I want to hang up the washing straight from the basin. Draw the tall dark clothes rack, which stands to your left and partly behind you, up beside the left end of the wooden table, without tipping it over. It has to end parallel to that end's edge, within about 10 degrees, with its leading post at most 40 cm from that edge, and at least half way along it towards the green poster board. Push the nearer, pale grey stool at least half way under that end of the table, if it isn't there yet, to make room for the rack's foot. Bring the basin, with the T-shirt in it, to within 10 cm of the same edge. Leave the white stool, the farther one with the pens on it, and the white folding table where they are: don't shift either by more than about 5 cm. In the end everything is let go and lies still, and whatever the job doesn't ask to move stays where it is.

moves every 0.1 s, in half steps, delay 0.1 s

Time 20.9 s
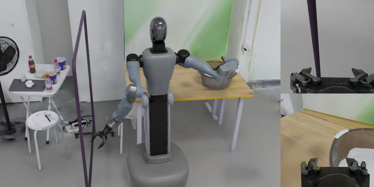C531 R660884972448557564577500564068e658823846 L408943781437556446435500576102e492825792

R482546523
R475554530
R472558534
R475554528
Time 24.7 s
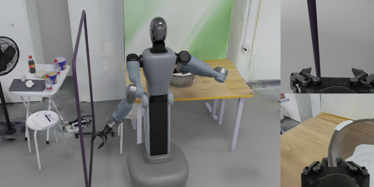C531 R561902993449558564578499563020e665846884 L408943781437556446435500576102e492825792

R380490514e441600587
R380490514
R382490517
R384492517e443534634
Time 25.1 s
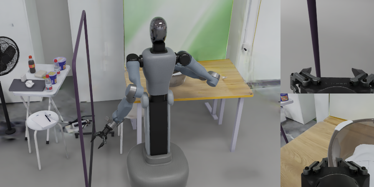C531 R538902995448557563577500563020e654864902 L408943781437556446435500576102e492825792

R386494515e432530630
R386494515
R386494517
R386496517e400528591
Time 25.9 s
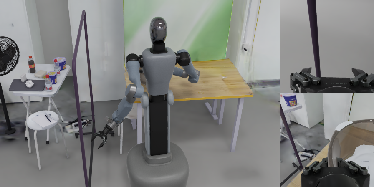C531 R493901999447557563577500564020e620877939 L408943781437556446435500576102e492825792

R435502511e441488549
R458504511e465476551
R468500507
R485500504
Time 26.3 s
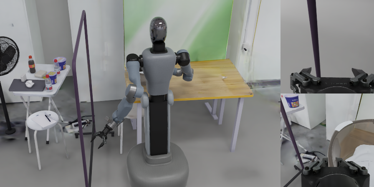C531 R482901999447557563577500564020e609876946 L408943781437556446435500576102e492825792

R494498501e494492513
Re500490512
hold
hold
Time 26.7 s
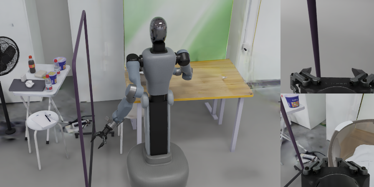C531 R481902999447557563577499564020e608875948 L408943781437556446435500576102e492825792

hold
R500498500500502500540
R500496500500502500540
R507484493500500500540e510472528
R512474488498500500529e516462537
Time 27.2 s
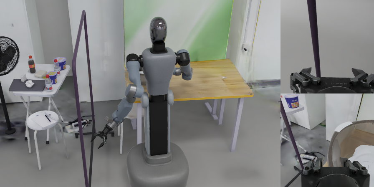C531 R481901999448557563577500564051e607875949 L408943781437556446435500576102e492825792

R522440479502500498515
R528422464502500500507
R529414460e514474523
R531416463e511464532
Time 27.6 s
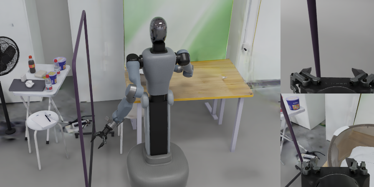C531 R485890996448558563577500563072e610870953 L408943781437556446435500576102e492825792

R520434475
R511456482
R507482493e505476519
R502492498e505478517
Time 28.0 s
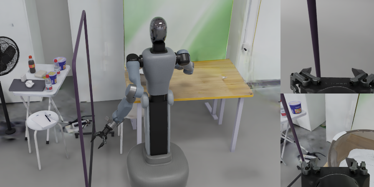C531 R489879991448557563577500563072e611865957 L408943781437556446435500576102e492825792

hold
R500504498
hold
hold
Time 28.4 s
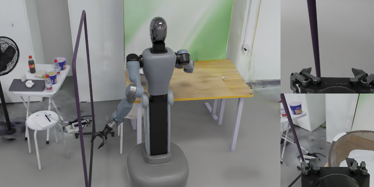C531 R489878991448557564577500563072e612863959 L408943781437556446435500576102e492825792

hold
hold
hold
hold
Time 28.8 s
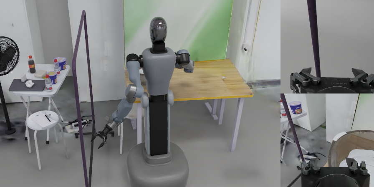C531 R489878991448557564577500564072e612863959 L408943781437556446435500576102e492825792

hold
hold
hold
hold
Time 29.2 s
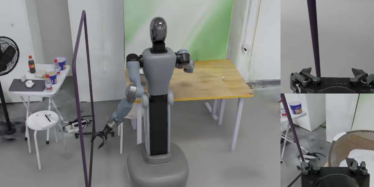C531 R489878991448557564577500564072e612863959 L408943781437556446435500576102e492825792

hold
hold
hold
hold
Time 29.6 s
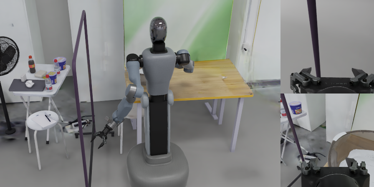C531 R489878991448557564577500563072e612863959 L408943781437556446435500576102e492825792

done
